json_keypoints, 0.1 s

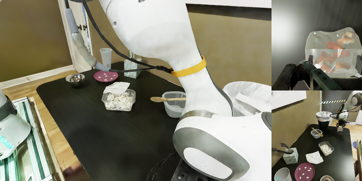R 371 -539 42, -1 1 -100, 97 22 -1, 70. Camera 137 -496 519, 56 61 -56, 76 -65 5
{"arm": {"points": [371.9, -540.2, 162.2, 326.9, -549.4, 42.5, 415.1, -529.3, 42.0]}}

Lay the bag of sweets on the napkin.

{"arm": {"points": [383.4, -501.1, 206.1, 358.4, -507.0, 86.2, 407.2, -495.2, 86.0]}}
